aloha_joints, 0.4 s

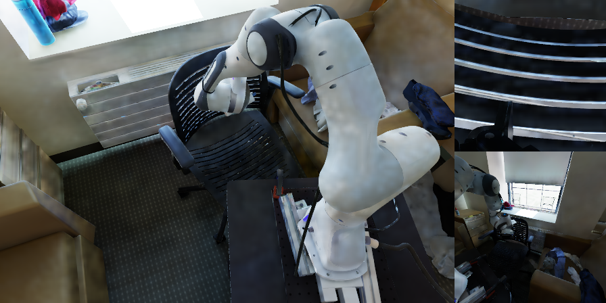R joints 24 57 7 -106 29 191 -36, 610 310 193, 38 20 -90, -52 85 -3, 88. Camera -266 313 1147, 54 -3 -84, -6 -100 0
[0.424, 0.997, 0.129, -1.858, 0.502, 3.326, -0.632, 0.99]

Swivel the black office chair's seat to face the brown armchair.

[0.472, 0.999, 0.077, -1.781, 0.522, 3.232, -0.590, 1.00]
